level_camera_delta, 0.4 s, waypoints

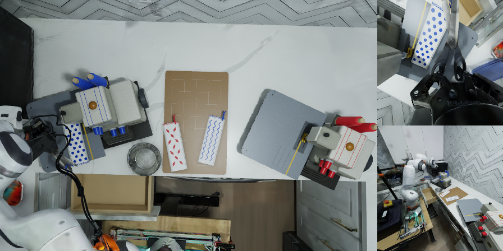R -527 1003 -3, 0 100 0, -75 0 -66, 51. Camera 1147, 0 100 3, 100 0 0

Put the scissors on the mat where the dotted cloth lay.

R542445484500494501460
